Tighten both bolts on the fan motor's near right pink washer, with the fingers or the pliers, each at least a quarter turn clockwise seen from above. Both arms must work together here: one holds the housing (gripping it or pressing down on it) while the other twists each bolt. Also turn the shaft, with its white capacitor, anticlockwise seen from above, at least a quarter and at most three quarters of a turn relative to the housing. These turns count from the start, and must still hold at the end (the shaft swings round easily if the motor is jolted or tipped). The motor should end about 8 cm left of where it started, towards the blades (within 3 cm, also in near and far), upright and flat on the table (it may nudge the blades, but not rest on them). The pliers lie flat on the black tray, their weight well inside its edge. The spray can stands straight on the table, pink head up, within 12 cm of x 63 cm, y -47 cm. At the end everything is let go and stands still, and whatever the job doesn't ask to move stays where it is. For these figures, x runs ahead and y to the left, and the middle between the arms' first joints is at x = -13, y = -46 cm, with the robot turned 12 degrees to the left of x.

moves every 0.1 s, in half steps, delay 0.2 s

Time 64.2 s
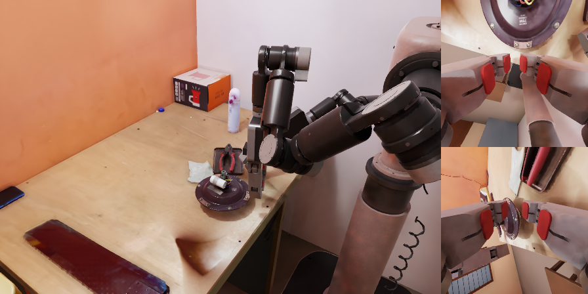C532 R525669486419550469546587519030e663634539 L531666445503600495532504595024e534604407

hold
hold
R500500500500500500505
hold
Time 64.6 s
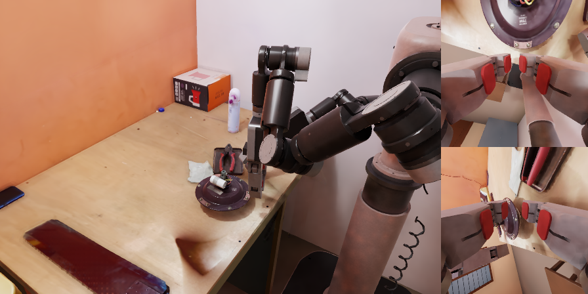C532 R525669486419550469546587519040e663634539 L531666445503600495532504595024e534604407

R500500500500500500506
hold
hold
R500500502500500500510
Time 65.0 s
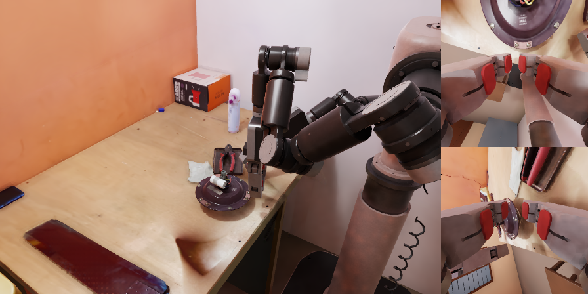C532 R525669486419550469546587519035e663634539 L531666445503600495532504595025e534604407

hold
hold
R500500500500500500506
hold
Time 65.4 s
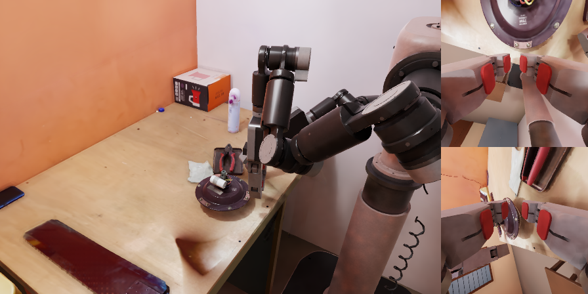C532 R525669486419550468546587519036e663634539 L531666445503600495532504595024e534604407

R500500500500500500507
hold
hold
R500500500500500500510
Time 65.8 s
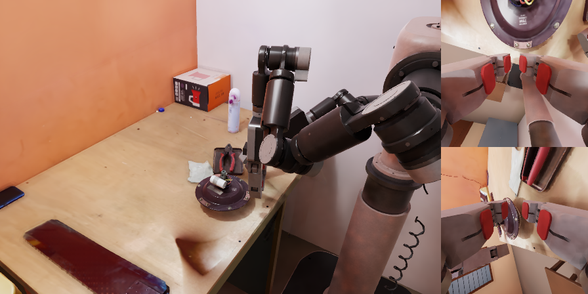C532 R525669486419550468546587519036e663634539 L531666445503600495532504595025e534604407

hold
hold
hold
R484512493 L492506506506496510500
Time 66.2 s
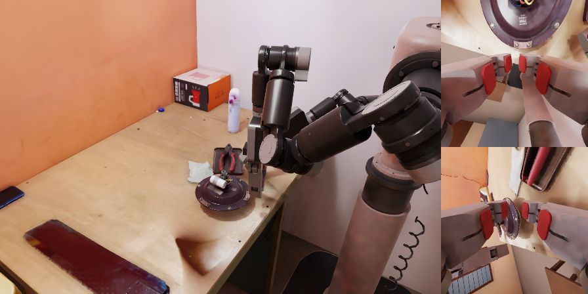C532 R525669486419550468546587519035e663633539 L531666445503600495532504595026e535605406

R469522485500500500507 L487512515513490517500
R465524484 L491518514513492515500
R465522486e480490453 L490522510511494514500
R469520487500500500508e484490453 L494514504504498508500
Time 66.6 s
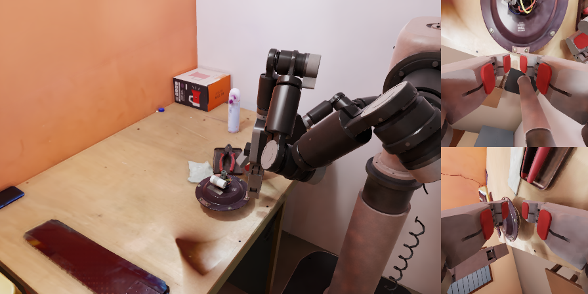C532 R519673483419550468546587520037e660632535 L529669448493600503526499596024e536609404

R473516485 L500504500
R473516489500500498506
R471514489
R482506495500500500472
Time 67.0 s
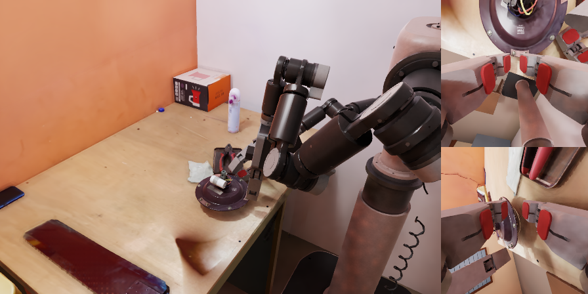C532 R515677481420550468546586520040e657630529 L528670448491599504526499597023e537611402

R496502498500500500480
hold
R500500500500500500509
hold
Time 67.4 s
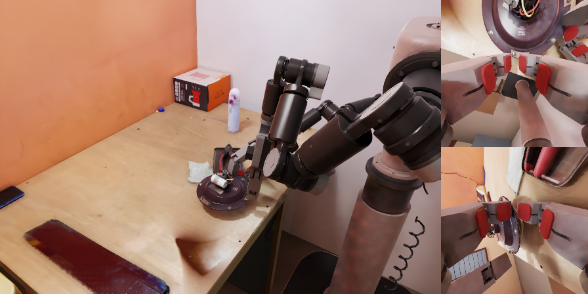C532 R513679480420551468547586519011e654629528 L528670448491599504526499597024e537611402

R500500500500500500505
R500500500500500500506
hold
hold
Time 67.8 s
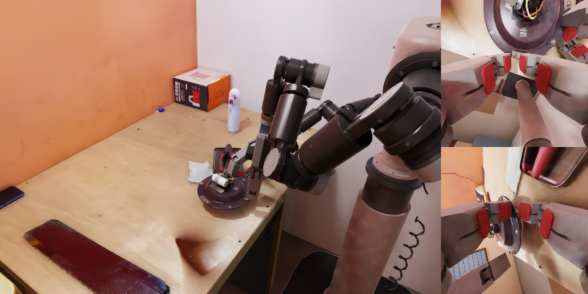C532 R513678480420551468547586519010e654629528 L528670448491599504526499597025e537611402

hold
R500500500500500500505
hold
hold
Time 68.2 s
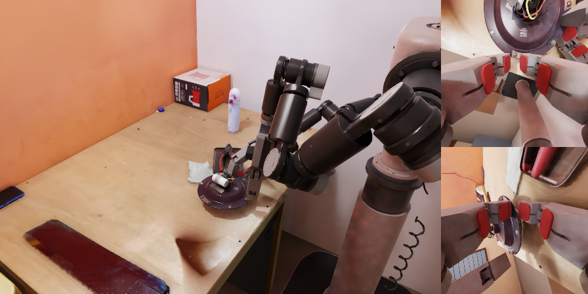C532 R513678480420551468547586519010e654629528 L528670448491599504526499597025e537611402

hold
hold
hold
hold
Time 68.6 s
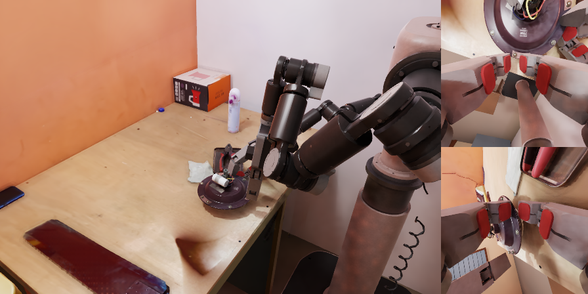C532 R513678480420551468547586519010e654629528 L528670448491599504526499597023e537611402

hold
hold
hold
hold
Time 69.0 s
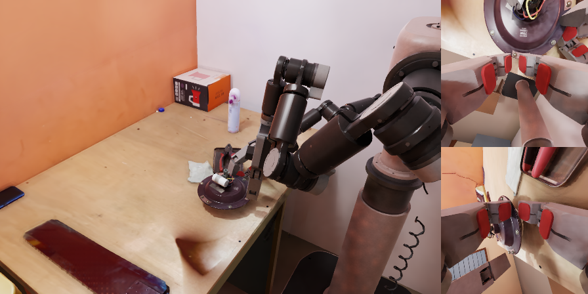C532 R513678480420551468547586519010e654629528 L528670448491599504526499597026e537611402

hold
hold
hold
hold
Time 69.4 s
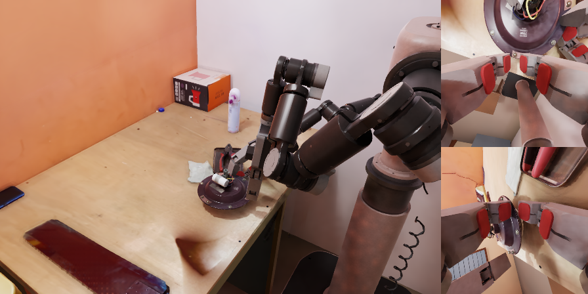C532 R513678480420551468547586519010e654629528 L528670448491599504526499597024e537611402

hold
hold
hold
hold
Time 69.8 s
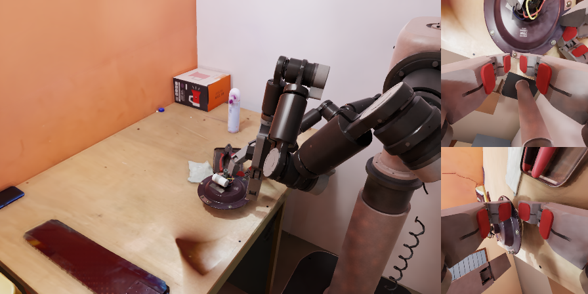C532 R513678480420551468547586519010e654629528 L528670448491599504526499597024e537611402

hold
hold
hold
hold
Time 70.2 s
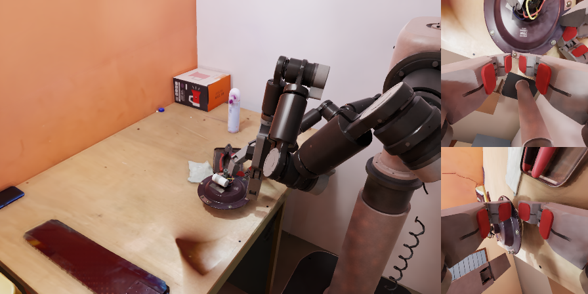C532 R513678480420551468547586519010e654629528 L528670448491599504526499597026e537611402

hold
hold
hold
hold
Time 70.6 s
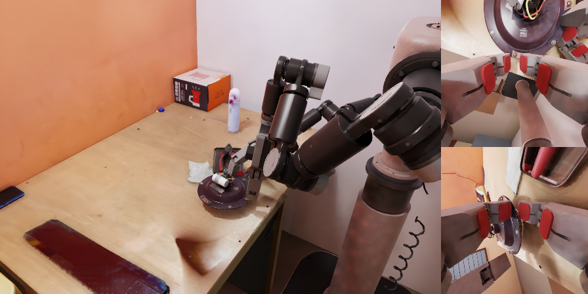C532 R513678480420551468547586519010e654629528 L528670448490599504526499597024e537611402

hold
hold
hold
hold
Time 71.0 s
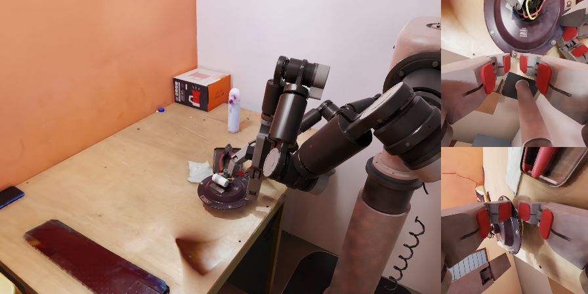C532 R513678480420551468547586519010e654629528 L528670448490599504526499597023e537611402

hold
hold
hold
hold
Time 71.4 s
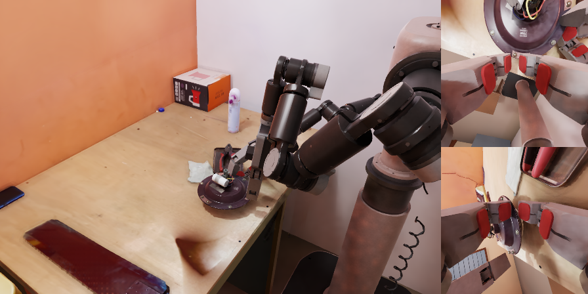C532 R513678480420551468547586519010e654629528 L528670448490599504526499597024e537611402

hold
hold
hold
hold
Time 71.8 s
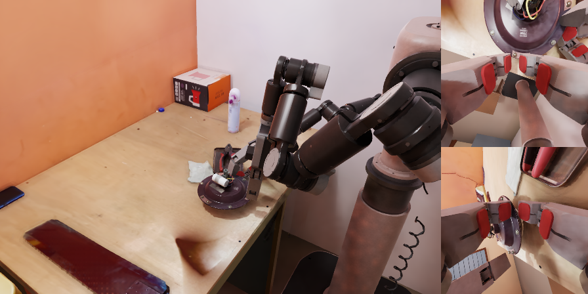C532 R513678480420551468547586519010e654629528 L528670448490599504526499597025e537611402

L498510500500500500496
L494518500
L494520496
L498518498
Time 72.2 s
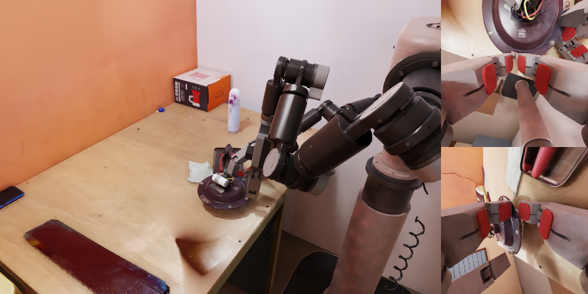C532 R513678480420551468547586519010e654629528 L528672448490599504526498597021e536612401

L500512500
L500508500e514512503
L500506500e516512505
L502508500
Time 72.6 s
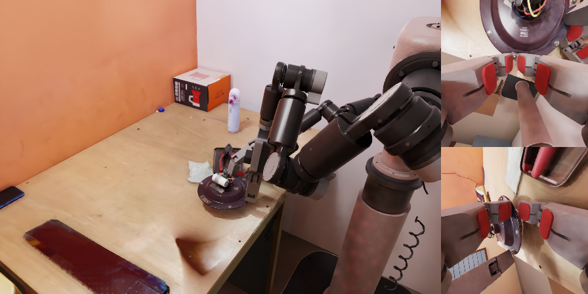C532 R513678480420551468547586519010e654629528 L527675448490599504526499597021e537613400

L500504500500498500488
L500502498500500500490
L500502500
L502500500500500500506e512506507
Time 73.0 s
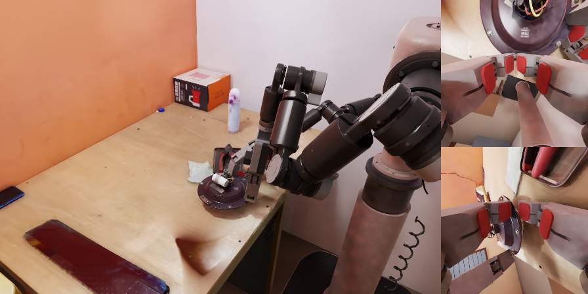C532 R513678480420551468547586519009e654629528 L527675448490599504526499597001e539614401

L502500500498514500500e508504504
L502500498498528500500
L496500494496548502500
L496500494494564504500
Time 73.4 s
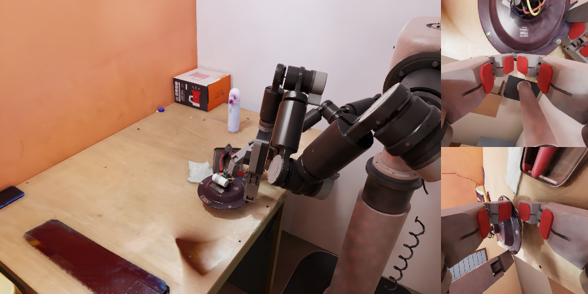C532 R513678480420551468547586519009e654629528 L527675448491599504541500591007e537614399

L496500494494568504500
L494500494492566504500
L492500494492566504500e488492493
L492500496494568504500e492496494
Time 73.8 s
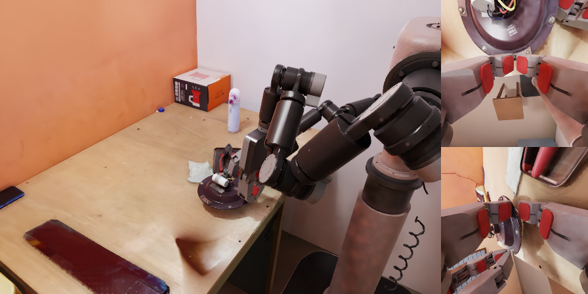C532 R513678480420551468547586519009e654629528 L527675447490599504580505559007e533611396

L494500498494566502500
L492498496494566502500
L492498498494568504500
L490500498494566504500e494494498
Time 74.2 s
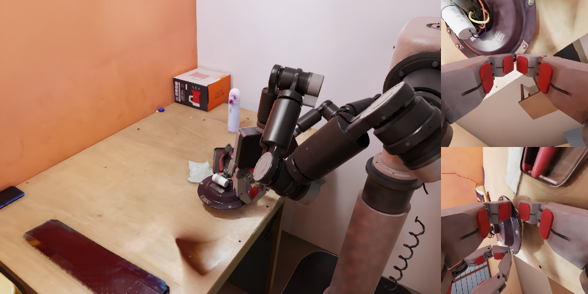C532 R513678480420551468547586519009e654629528 L526675446491600505599508512007e529608394

L490500498492566504500e500498502
L494500502494566504500
L492498502494568504500
L492498502494566504500
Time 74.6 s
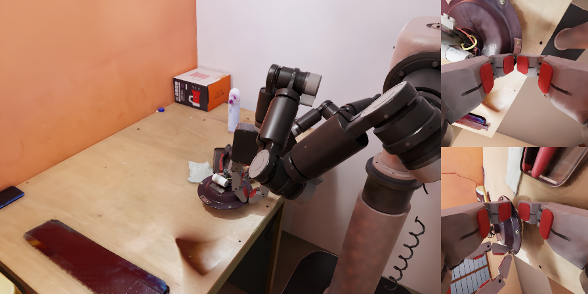C532 R513678480420551468547586519009e654629528 L524675446491599504591510461007e527606393

L494498502494552502500e506504508
L494500502496538502500e515514513
L500500504500518502500
hold
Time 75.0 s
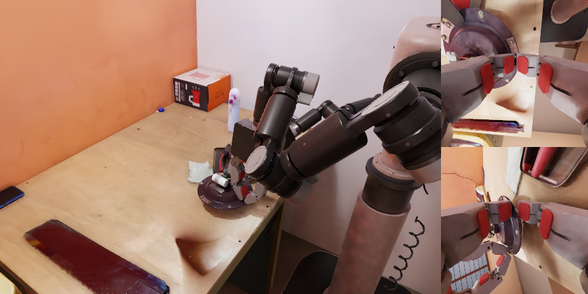C532 R513678480420551468547586519009e654629528 L523675446491599504572510432007e526604393

hold
hold
hold
L500494500500500500513
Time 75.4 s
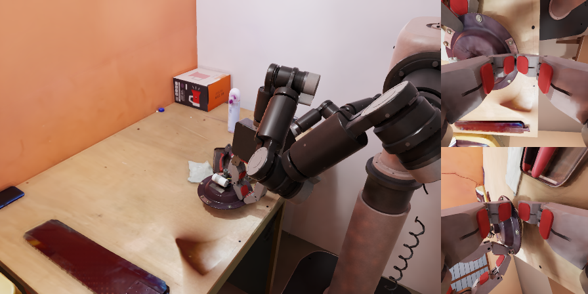C532 R513678480420551468547586519009e654629528 L523675446490599504572510431008e526605393

L500490500500500500513
L500474500
L502458500500498500500e513496531
L507468516502482502507e528506545
L515486531504466504506
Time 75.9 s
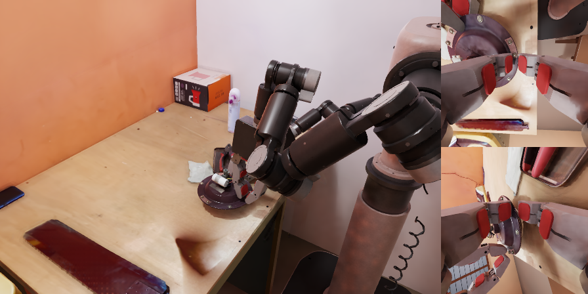C532 R513678480420551468547586519009e654629528 L523669446490599504574510434021e528604397

L520494539504454504500
L520498545504446506500
L518498539504452506500
L516498533504462504500
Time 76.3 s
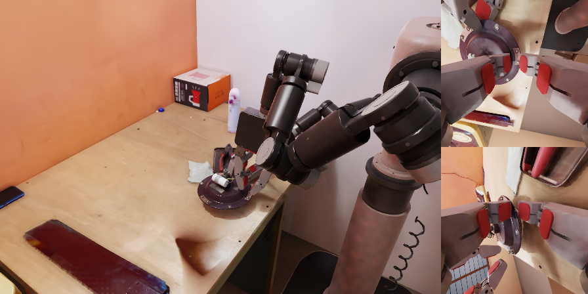C532 R513678480420551468547586519009e654629528 L526668453485599503591515460023e534605405

L507508522502476502500e535512526
L503518512502488502500e531518513
L504512504
hold
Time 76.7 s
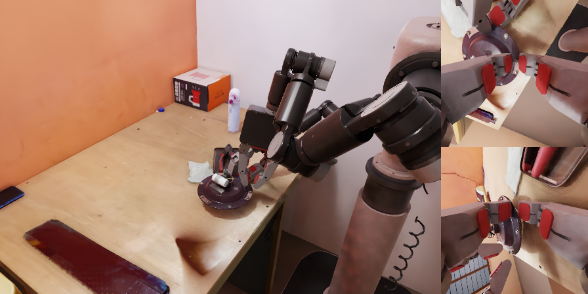C532 R513678480420551468547586519009e654629528 L528670458483598501596517479026e540606412

hold
hold
hold
hold
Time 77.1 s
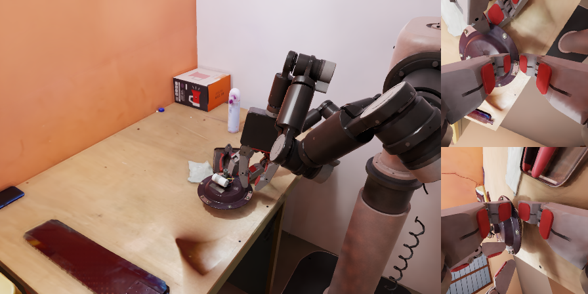C532 R513678480420551468547586519009e654629528 L528670458483598502596517479024e541607412

hold
hold
hold
hold
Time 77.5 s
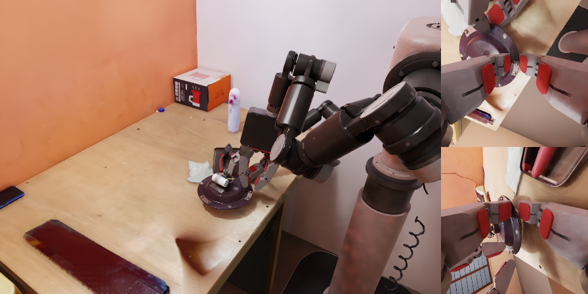C532 R513678480420551468547586519009e654629528 L528670458482598502596517479024e541607412

hold
hold
L504510500498500500496
L506520500
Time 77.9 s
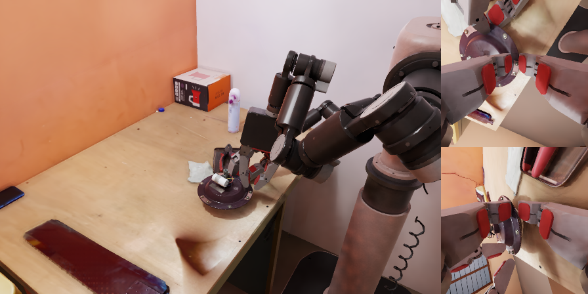C532 R513678480420551468547586519009e654629528 L528670458482598501596518479023e542608412

L504522498
L502520498
L502514500e516518497
L500510500e518516501
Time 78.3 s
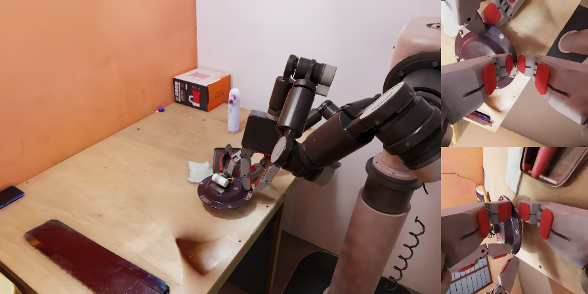C532 R513678480420551468547586519009e654629528 L529674458482598501596518479019e543610411

L502508500
L500508500
L498504500500500500490
L498502500500500500491
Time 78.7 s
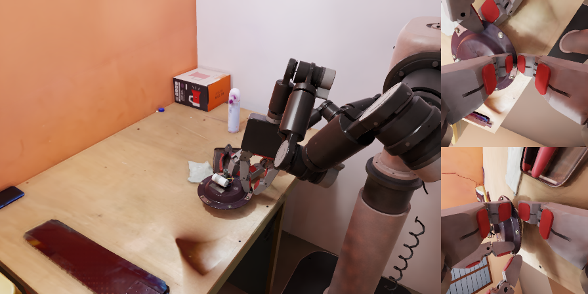C532 R513678480420551468547586519009e654629528 L529675458482598501596518479015e544611411

L498502500e512508501
L498502500500500500506e514508503
L502502502498514500500
L504500500496528500505
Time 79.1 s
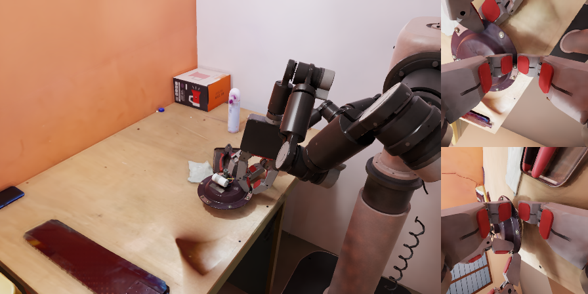C532 R513678480420551468547586519009e654629528 L528676458482598501596518477007e545612411

L504500498492544500500
L504502498490558500500
L504502496490562500500
L504502494488562503500e494498494
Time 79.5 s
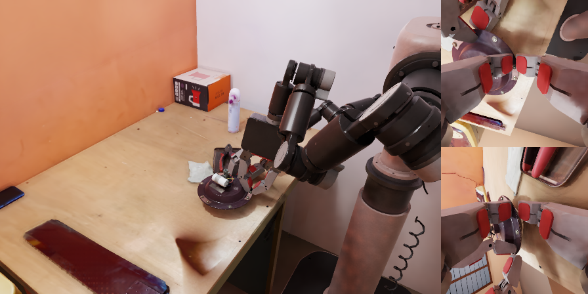C532 R513678480420551468547586519009e654629528 L529676458483599501585515449008e543611410

L504500496488564503500e498500498
L506500496490564500500
L502500494490562500500
L500500492488562503500
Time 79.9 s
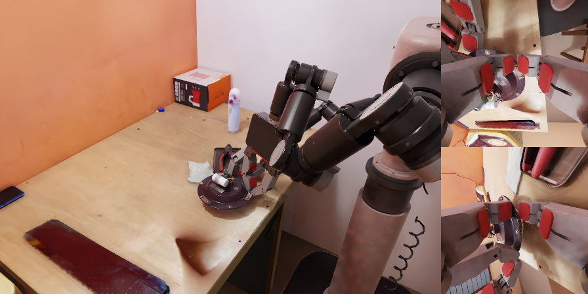C532 R513678480420551468547586519009e654629528 L530676457483598502551510415009e540610409

L500500494488564503500e498502498
L500500494488564501500e504506498
L504502494490562500500
L500502492490562500500
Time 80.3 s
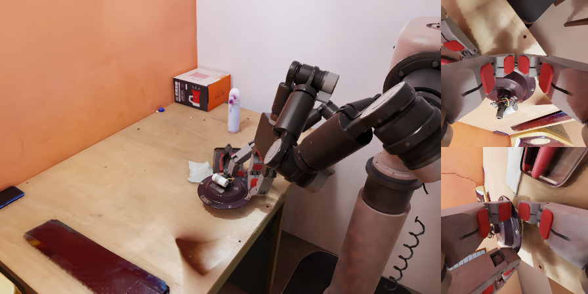C532 R513678480420551468547586519009e654629528 L530676456482598501505502400009e537608407

L498500492488562503500
L496498494488562503500e498502496
L496500494490564500500e504508496
L500502494490562500500
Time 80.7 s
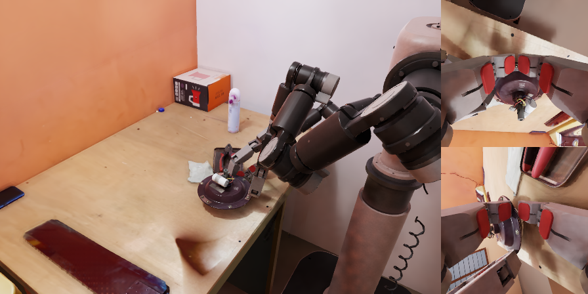C532 R513678480420551468547586519009e654629528 L530676455482598501458493409008e534606405

L496500494492548502500
L496500496494536500500
L498500498496518500500e510510504
Le516514507
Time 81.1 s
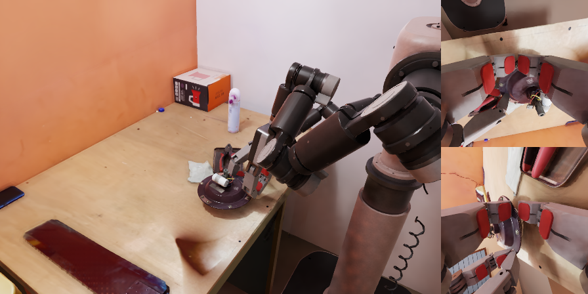C532 R513678480420551468547586519009e654629528 L529676454482598502427488432009e534607404

L504502500
hold
hold
L502496500500500500512
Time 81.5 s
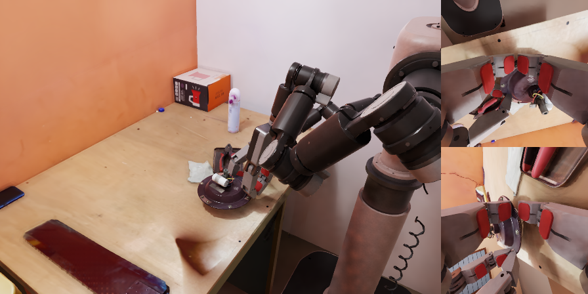C532 R513678480420551468547586519009e654629528 L529676454482598501427488433010e535607405

L502490500500500500512
R500500500500500500540 L504470500500498498505
R498500500500500500540 L506454500e528500533
R498500500500500500517 L498452504502478496500e532498539
L496460504504458492500
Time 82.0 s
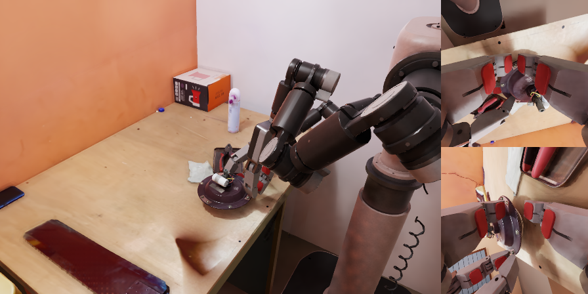C532 R512678480420550468547586519047e654629529 L530669453483599500430488430018e536605408

R518490507500500500505 L484456503506444490500
R537478514 L480452505505436488500
R545472520 L478450505505432486500
R547470524500502500508 L476450505505432486500e474444507
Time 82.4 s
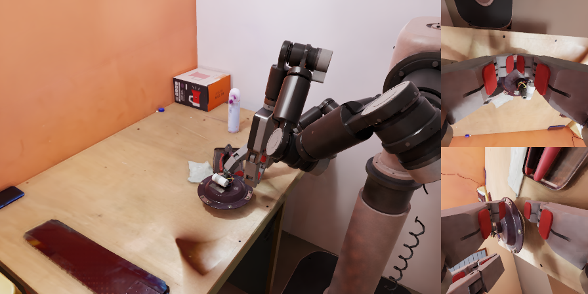C532 R517674483419550468546587519047e658631530 L526660453491600498465495406019e538600414

R544464534496508498540e544520494 L472456505505432488540e468446497
R542460542494512496540e539516482 L466460502504430492540
R535450558490518494517 L460478504502430496540
R529446575488524493500 L456490504502430498537
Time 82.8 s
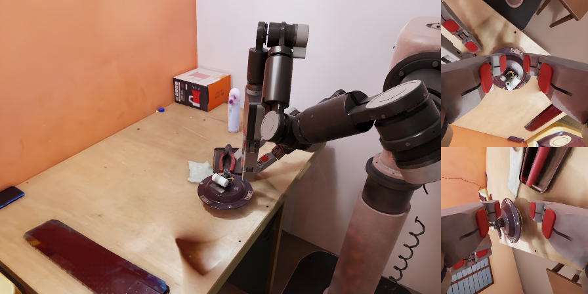C532 R526666491419551472549586513087e665634531 L520652454500600499516499401066e535591415

R528442577488526491500 L454496502500430500521e482474491
R528440577486526491500e494494466 L454498504500432500505e482472491
R525438575486526493500e487492471 L456496500500440500500
R525442573488526493500 L464496502500448500500
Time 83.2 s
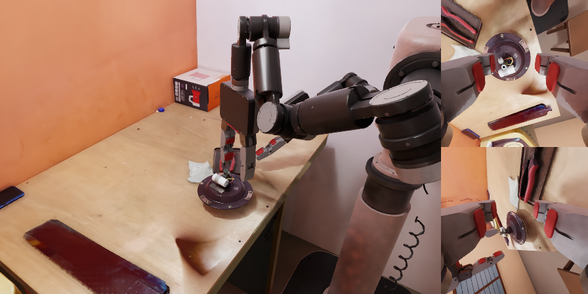C532 R533655507418555483556582495090e665634527 L512651455500600499563499422096e532586415

R519452557490520494500 L474498501500460500500
R514460545492516496500 L480498503500470500500
R507480524496508498500e486496511 L490498502500486500500
R498492504e495500514
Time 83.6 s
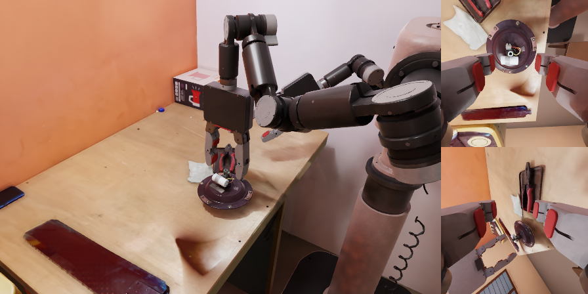C532 R537648519419558490559579482090e662633524 L506651455500600499581499441096e531583415

hold
hold
hold
hold
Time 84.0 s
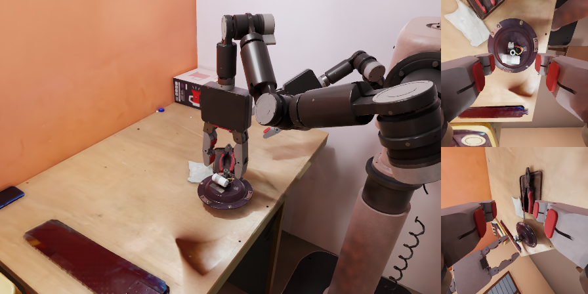C532 R537646519419557491558579481090e661632525 L506650455500600499582499443096e531582415

L496518506500504500500
L495536512500510500500
L496542510500508500500
L496540506500506500500
L498538502
L500536500
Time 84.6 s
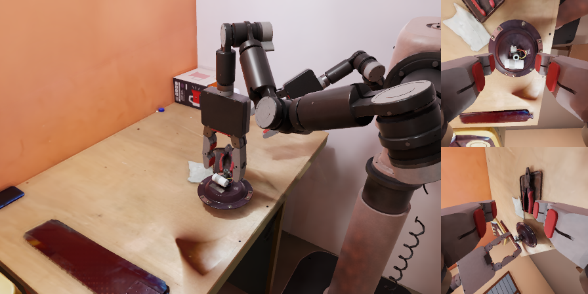C532 R537646519419557491558579481090e661632525 L505658458500600500578500438096e532585415

L502520498500500500460
L502506498500500500460
L500502500500500500492
hold
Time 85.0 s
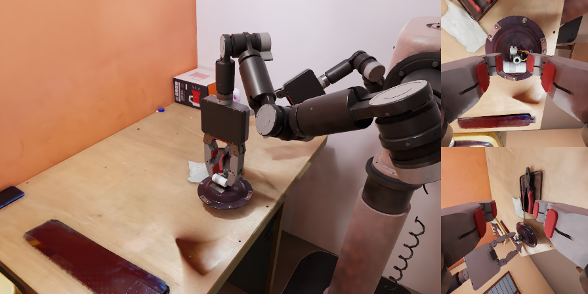C532 R537646519419557491558579481090e661632525 L505662458500600500578500437055e532588414

L500500500500500500506
hold
L500500498500484500500
L502500498500468500500
